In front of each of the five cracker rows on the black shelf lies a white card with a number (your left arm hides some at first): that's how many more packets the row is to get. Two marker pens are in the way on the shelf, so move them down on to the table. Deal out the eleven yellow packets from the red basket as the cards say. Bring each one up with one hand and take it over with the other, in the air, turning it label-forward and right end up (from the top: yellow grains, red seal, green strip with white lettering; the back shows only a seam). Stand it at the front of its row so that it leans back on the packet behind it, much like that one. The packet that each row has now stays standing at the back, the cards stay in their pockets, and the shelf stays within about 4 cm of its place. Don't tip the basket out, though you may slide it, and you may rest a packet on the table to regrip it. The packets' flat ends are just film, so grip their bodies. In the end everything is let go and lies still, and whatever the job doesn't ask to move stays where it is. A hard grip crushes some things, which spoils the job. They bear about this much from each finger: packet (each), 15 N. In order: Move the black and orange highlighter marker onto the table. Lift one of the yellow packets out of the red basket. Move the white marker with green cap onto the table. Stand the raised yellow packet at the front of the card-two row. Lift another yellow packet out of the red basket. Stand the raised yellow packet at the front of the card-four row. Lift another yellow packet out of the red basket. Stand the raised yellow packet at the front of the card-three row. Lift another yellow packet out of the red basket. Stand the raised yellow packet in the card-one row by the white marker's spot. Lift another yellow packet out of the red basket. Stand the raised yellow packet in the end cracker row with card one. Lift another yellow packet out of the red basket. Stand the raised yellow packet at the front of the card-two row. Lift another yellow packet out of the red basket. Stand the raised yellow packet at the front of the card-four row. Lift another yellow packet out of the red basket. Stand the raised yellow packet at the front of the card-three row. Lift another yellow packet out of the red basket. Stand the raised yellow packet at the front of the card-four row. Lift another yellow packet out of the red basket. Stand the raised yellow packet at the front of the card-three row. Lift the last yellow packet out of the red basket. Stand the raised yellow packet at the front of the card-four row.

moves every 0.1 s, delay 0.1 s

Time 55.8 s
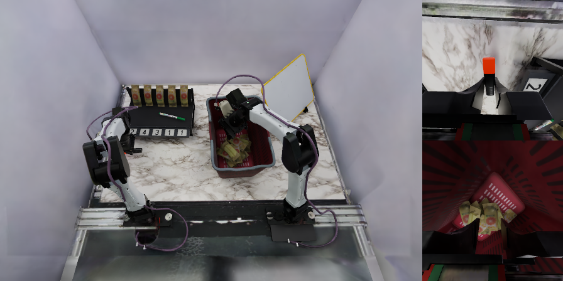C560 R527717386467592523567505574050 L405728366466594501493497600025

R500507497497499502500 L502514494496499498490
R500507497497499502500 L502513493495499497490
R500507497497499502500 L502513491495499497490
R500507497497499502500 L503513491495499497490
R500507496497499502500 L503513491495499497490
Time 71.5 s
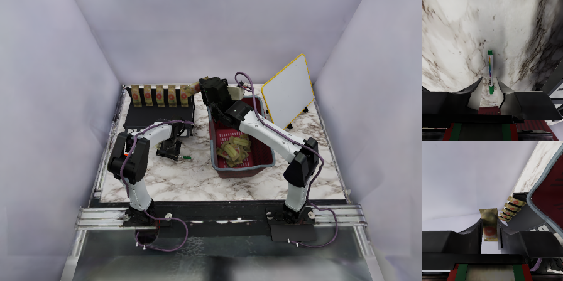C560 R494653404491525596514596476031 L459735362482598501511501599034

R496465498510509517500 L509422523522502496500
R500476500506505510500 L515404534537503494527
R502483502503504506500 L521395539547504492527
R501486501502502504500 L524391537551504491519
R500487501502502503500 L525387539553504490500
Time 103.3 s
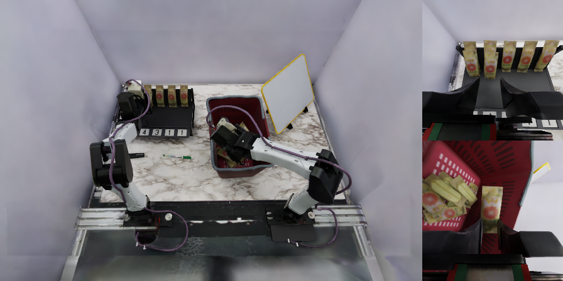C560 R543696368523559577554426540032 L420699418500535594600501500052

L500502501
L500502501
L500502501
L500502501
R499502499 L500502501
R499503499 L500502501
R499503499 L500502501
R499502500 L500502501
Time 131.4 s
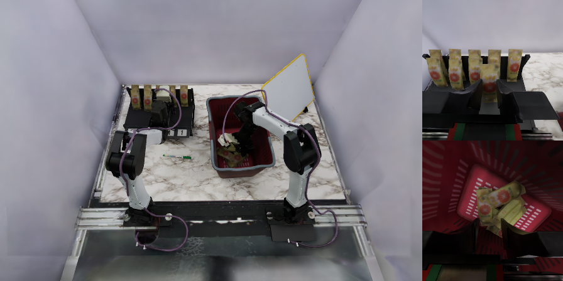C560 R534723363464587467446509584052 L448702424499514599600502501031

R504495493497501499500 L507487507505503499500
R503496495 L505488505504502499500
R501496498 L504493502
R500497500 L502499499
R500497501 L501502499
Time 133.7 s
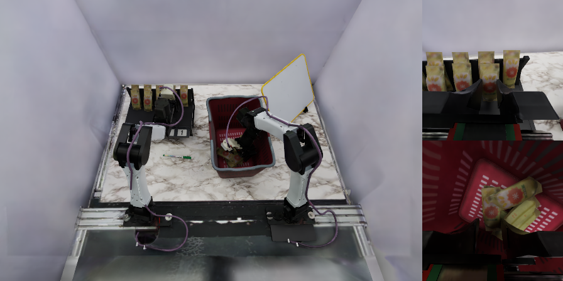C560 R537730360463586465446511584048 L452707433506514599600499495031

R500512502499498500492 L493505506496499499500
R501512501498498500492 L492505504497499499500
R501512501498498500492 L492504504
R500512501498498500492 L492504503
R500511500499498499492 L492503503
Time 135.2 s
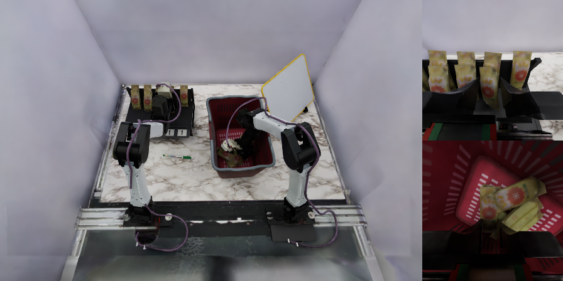C560 R537733361464586463445512583030 L447709435502518598600498498052

R499457500501502496500 L508482459501501500500
R496446520515503497500 L509472449503502500500
R493441536528504498500 L511459449506503500500
R489428556548507500500 L514461461507504500500
R484414576564511503500 L515470474506504501500
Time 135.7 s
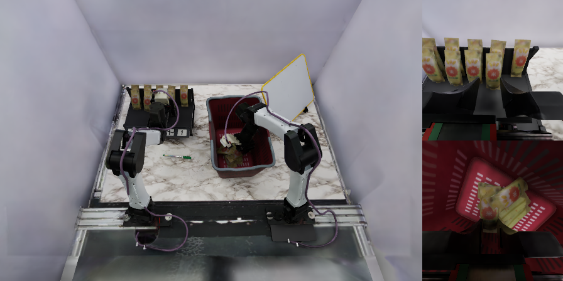C560 R535722367465591477446501584030 L445705420499519598600499501052

R483408575567513505500 L515483486503504501500
R486411564562515506500 L515493489501505501500
R492440539541512504500 L514495489501505501500
R496463520524509503500 L514495489501505501500
R500476510513506502500 L514495490501505501500
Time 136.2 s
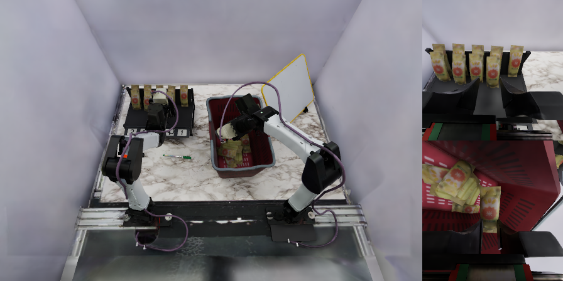C560 R530701385461586533453451573030 L446702419499517599600499501052

R501479505508505502500 L514494490501505501500
R500477504508504502500 L513492492502505501500
R499476504508504503500 L510490495502503501500
R499476504508504503500 L505492498
R499476504508504503500 L502498499
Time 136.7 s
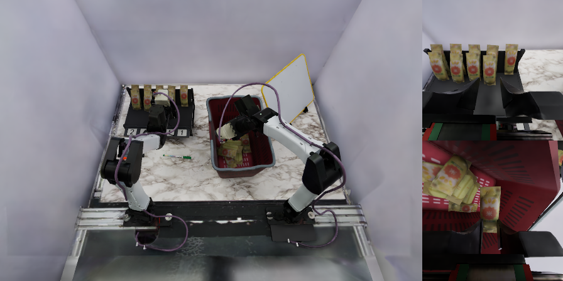C560 R530701385463586534453451573030 L449701417502516599600499498052

R499478503507503503500 L500502500
R499482503505503503500 L500503500
R500490502503502502500 L500503500
R500497502 L500503500
R499500502 L499503500
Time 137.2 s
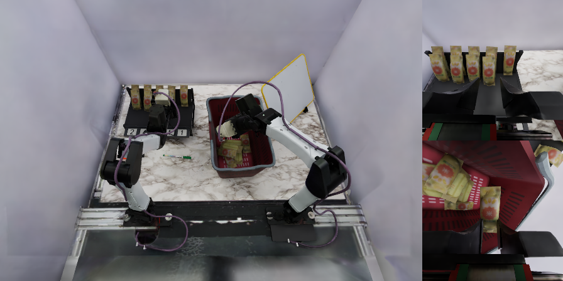C560 R530696386462583541457445571030 L449700417502515599600500498052

L500503500
L500503500
L500503500
L500503500
L500503500
L499503500
L500503500
R497491506503503502500 L508505495493504492510
R496481511507507503500 L517506490486507484510
R490462515514515509500 L528493475476508466507
R485447516520521515500 L536470463469506451500
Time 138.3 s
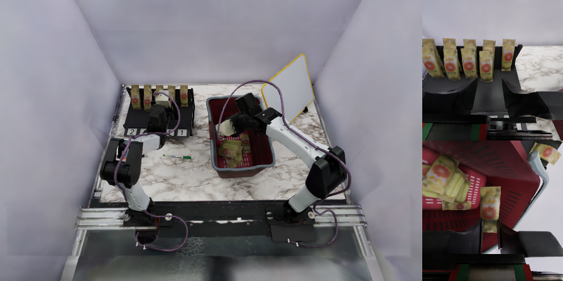C560 R529693387461581545460442570030 L451704414506524597600494495061

R477436515523527524500 L541441454467503441500
R472425514525530532500 L543428448465500437500
R462425511524530539500 L543436443460498438500
R454430509522529543500 L541448441455497440500
R449449502517524541500 L536455447456496447500
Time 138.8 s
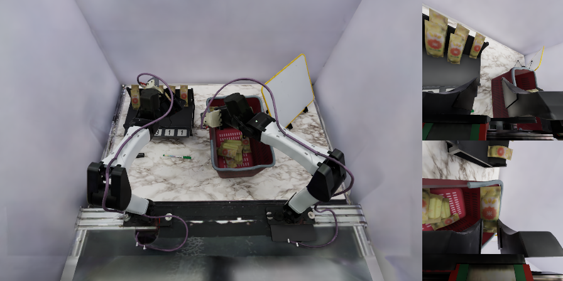C560 R516675390458557570494420560030 L467680400533541585575434502061

R446467497513519537500 L533455453460495453500
R457487497507514527500 L528460467472495466500
R468498496504509518500 L525465479484496476500
R486498500502507510500 L519477488493498486500
R497495503502505506500 L513484495498500493500
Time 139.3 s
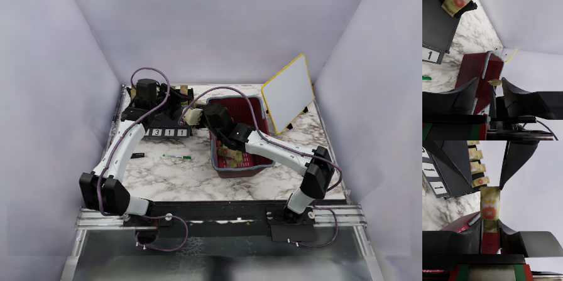C560 R496668386453534581527418550030 L478667388549551571540415533061

R502495504502504504500 L505485499501500496500
R502497505501503503500 L503485500502500497500
R502497504501503502500 L503485500503500498500
R503498504501503502500 L503485500503500498500
R503497504501503502500 L502486500503500498500
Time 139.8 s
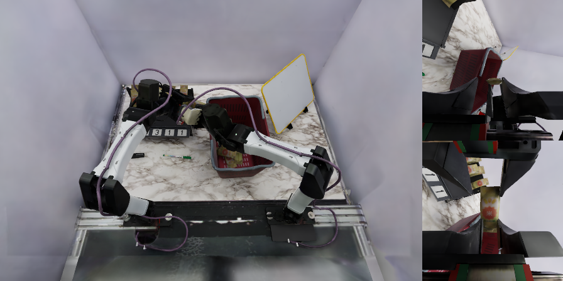C560 R495667385453532582530418549030 L479667387551551570537414536061

R503498504501503502500 L502486501503500498500
R502498504501503502500 L501486501503500498500
R502498503 L501488500503500499500
R502500503 L501493500
R501501502 L501497499
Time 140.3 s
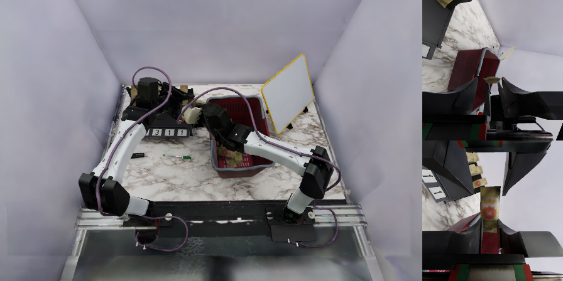C560 R496666386454530583533419548030 L480664388551549571536413534061

R500502501
R499502500
R499502500
hold
hold
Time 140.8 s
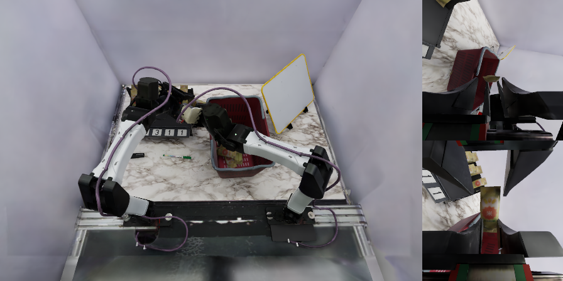C560 R496666386454530584533419548030 L480663387551548571536413534061

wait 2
L505504506501498500500
L511507511503497500500
L521508509503498499500
L527511506
L523518504499499499500
L517524503496499500500
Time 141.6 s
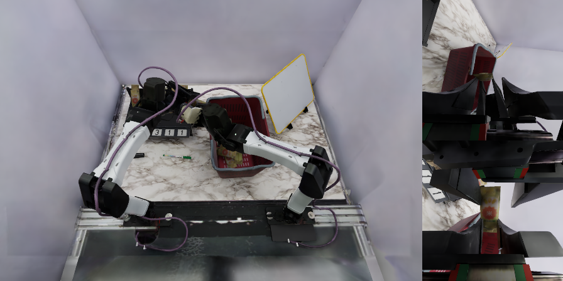C560 R496666386455530584533418547030 L487661387553544572535411529061

L508523505496498501495
L503523506496498501495
L501522507496498502492
L501521507496499501492
L501520507496499501492
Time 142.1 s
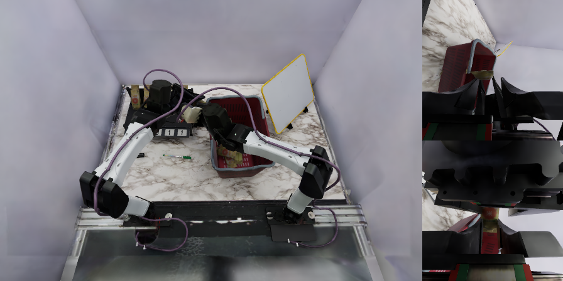C560 R496666386455530584534418547030 L491662386554544572534411529054

R500502499 L501520506497499501492
R500503499 L501518506497499501492
R500503499 L500513504498499501492
R501503499 L499505503499499501492
R501502499 L499500501500499500492
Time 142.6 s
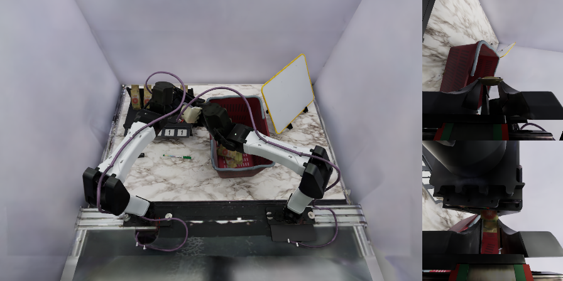C560 R496666386454530584533419547030 L491667387553547571535412532041

R501502500 L499500500500500500492
R501502500 L499500499500500501492
R502502500 L499501499500500501492
R501502500 L499501499500500501492
R501502500 L499501499500500501492
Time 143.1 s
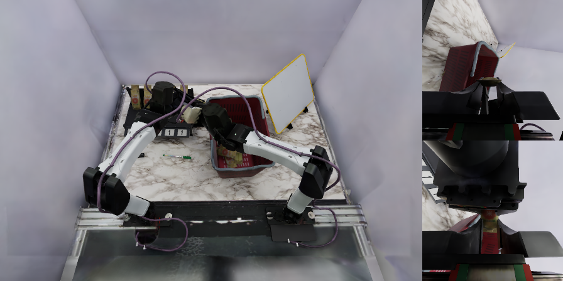C560 R495666386454530583533419548030 L491667388553546571534412532032

L499501499500500501495
R501502500 L499501499500500501506
hold
R501502500
R504504498499501498522 L499500499
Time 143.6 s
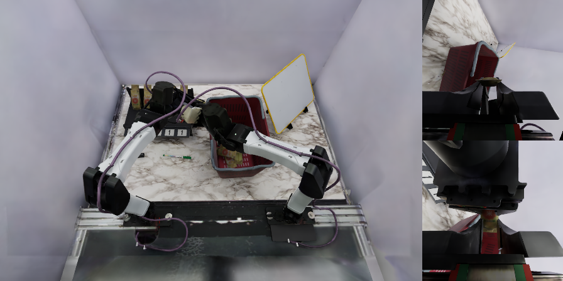C560 R495666386454530583533419548030 L491667388553546571534412532031

R507505496499501497522 L499499499500501500500
R511504490499501497518 L499496500501502500500
R514499485499502497500 L500493502503504500500
R516494474497499498500 L495501507500504503500
R515490463495495499500 L491508512499504505500
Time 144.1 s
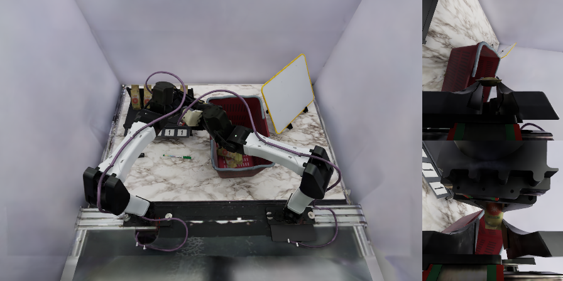C560 R498670384456535583529418550052 L491668387552547571537412531031

R520509462484490499500 L473518522497504519500
R526531466474486498500 L456524529496505532500
R534561473460484497500 L446530536496511547500
R541584476449484495500 L442538537496517557500
R545589478447485498500 L450550537494523561500
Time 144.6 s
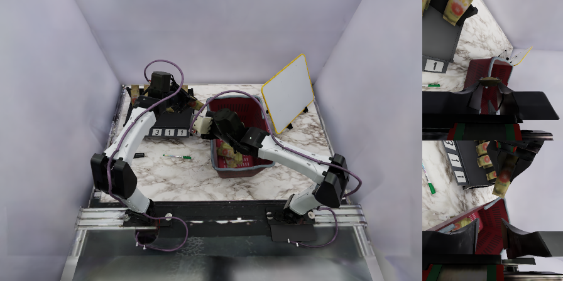C560 R506677375449553568521431569052 L480674399540562568562428530031

R542585475448486502500 L456558535491527562500
R534581477453489506500 L463559536490527557500
R528578482457493507500 L467554538491526552500
R517568488468495505500 L475543533494520538500
R509557493478497502500 L485532528496515526500
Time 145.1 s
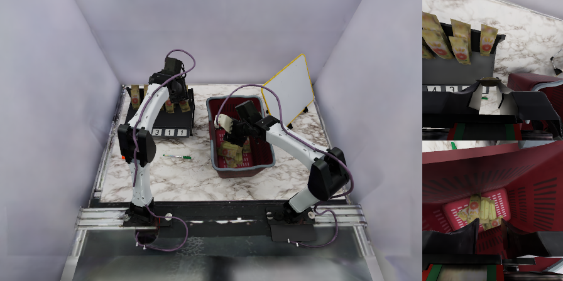C560 R526708374447580529519478596052 L467694418508583556598484508031

R500537494488496501500 L493517517498509513500
R497520497495496501500 L498503513501504505500
R495507499499496503500 L500496506
R495501499500496503500 L501494503
R495501498499496503500 L501495503
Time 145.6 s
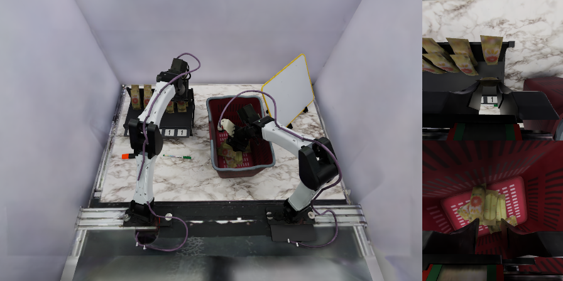C560 R529721373448584518520492598052 L464702424501585553600500498031

R495501497499497502500 L501495503
R495501497499497502500 L501495503
R495500498499497502500 L501496502
R496501498499497502500 L501498501
R497501498499497502500
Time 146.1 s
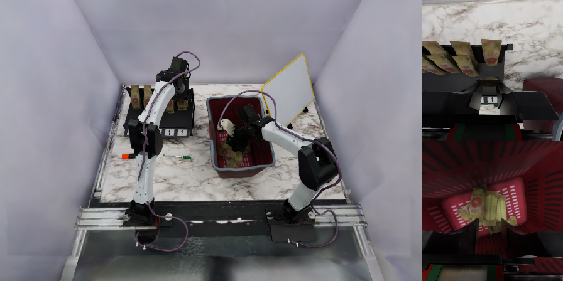C560 R529721373447583516519492598052 L465700425501584555600500498031

R498501499 L500502499
L500502499
hold
hold
hold
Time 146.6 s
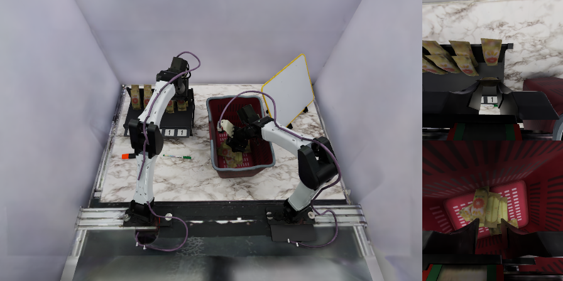C560 R528721372446583515516493598052 L465700425501584554600500498031

hold
R501503504502501500500 L501503502499501498500
R501506508504501499500 L502506504498503497500
R502517510505501499500 L502512511497504497500
R504526510505501497500 L501518518497505497500
R507530507504501496500 L499518519498505498500
R507527506503501496500 L495516517498503499500
R505518505503501497495 L493512511499502500500
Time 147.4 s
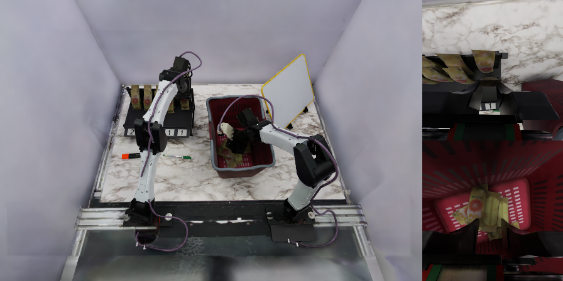C560 R529729373447583516516491598052 L467707431505585552600497494031

R504511503502501498495 L494505509502501500500
R503507501501501498492 L494503503
R503505500501501497492 L495500503
R504504501501501497492 L495490503503501499500
R504503501501501497492 L495490503503501499500
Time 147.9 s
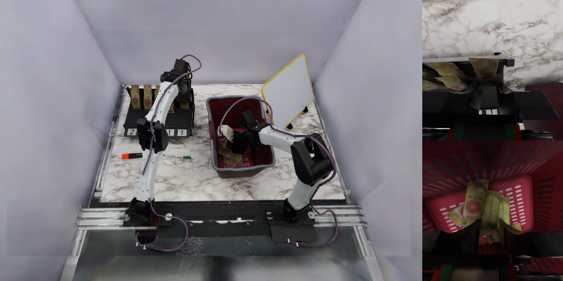C560 R529731374447583517516490598041 L467711432505586551600498494031

R503503501501501498492 L495490503503501499500
R503503501501501498492 L495490503503501499500
R503503500500501498492 L495490503503501499521
R503502500500501498492 L495490503503500500521
R503502500500501498492 L497490503503500500517
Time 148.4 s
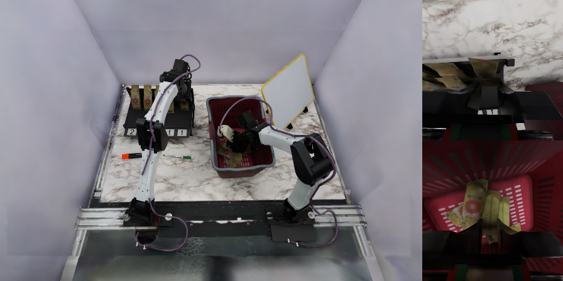C560 R529732374447583517516490598031 L466711432506586551600497493050

R502502499500500498495 L499489501
R502502499500500499495 L502490500
R501501499499500499506 L502492499
R501501499 L502495500
R501493496 L502495496
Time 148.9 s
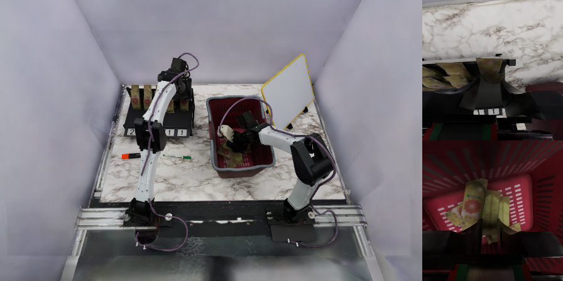C560 R529732374447583518516489598031 L465708433506584553600497493051

R502485494498499500500 L502494490498500501500
R504472489494501501500 L501479484499499501500
R506459484491503502500 L500464479500498501500
R502444481486511507500 L498453474501498501500
R496432482481519512500 L498448473502497500500
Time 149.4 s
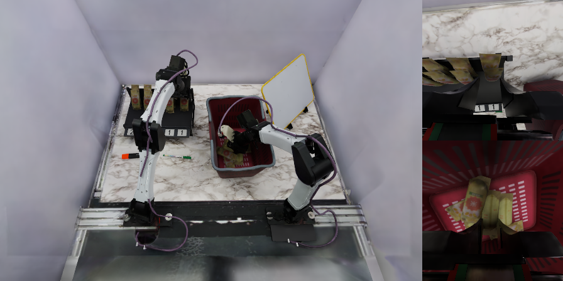C560 R531729371450586513516494598031 L464702431506583555600497493051

R487430482471531518500 L500461480502498500500
R481434480461540522500 L502476486
R479438477453545523500 L503496492498500502500
R479439475449546523500 L503510496496500502500
R479439479451543522500 L504515496495500502500
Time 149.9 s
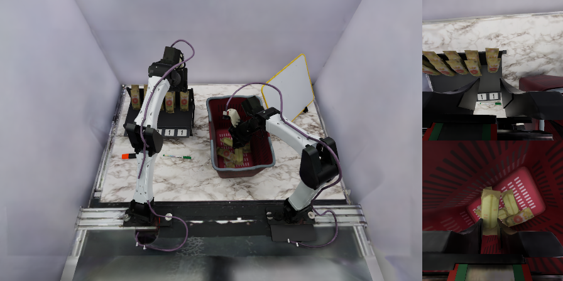C560 R528710368442581509550528582031 L463687427507579560600496494051

R480440483453540520500 L504516497495500502500
R484453489466528516500 L504516497495500502500
R488464496478518512500 L504516497495500502500
R491475497488509509500 L504516497495500502500
R493481498493504507500 L504516497495500502500
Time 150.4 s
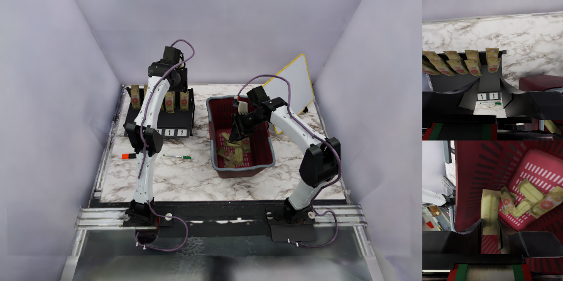C560 R524697366433574504569560541031 L463686427507580560600496494051

R494482498495502507500 L504515497495500502500
R495482499497501507500 L503514499496500502500
R495482499498501507500 L501513501497499501500
R495482500498501507500 L499510500
R496484500499500506500 L498504500
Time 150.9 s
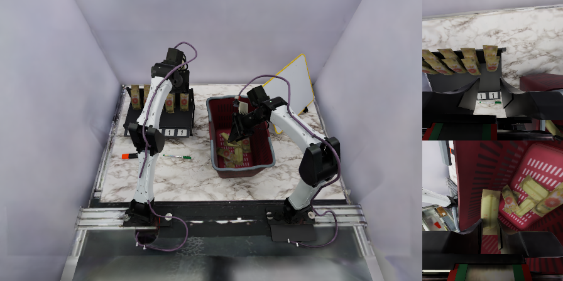C560 R524697365431573503569563536031 L465689426505582557600498493051

R497488499500500504500 L499502500
R498493498
R499497498
R500498498 L499498501
L500496502
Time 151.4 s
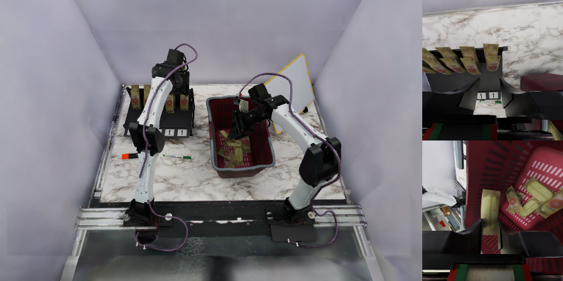C560 R522693365428570502566567535031 L464691425505583556600499494051

L500495502
L500495502
L500495502
L500495502
R498494498497502502500 L512488500505511497510
R497489497493505504500 L523481499507521495510
R493475498482512509500 L540460481515539492507
R489461499474518513500 L553433464523554490500
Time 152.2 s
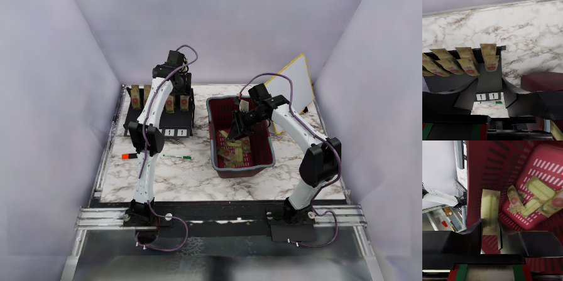C560 R522692365428569501566569531031 L466693426509583555599497487060

R488445503465523517500 L559414444533562488500
R488439506459526519500 L565395439544566485500
R488438507453525519500 L562403434550565485500
R488440508450523519500 L558418432550562487500
R489442509448520518500 L553436431551559488500
